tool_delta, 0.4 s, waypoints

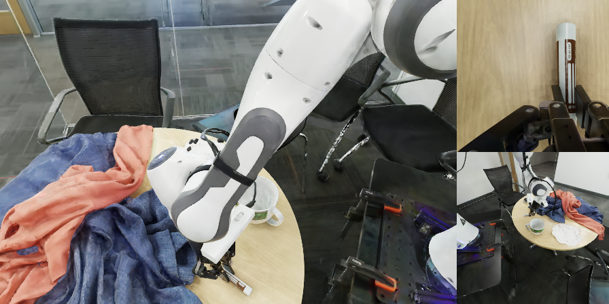R 6 708 292, 37 89 -28, -59 0 -80, 15. Camera 723, 1 71 71, 100 -1 0

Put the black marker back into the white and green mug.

R534494436500488501485
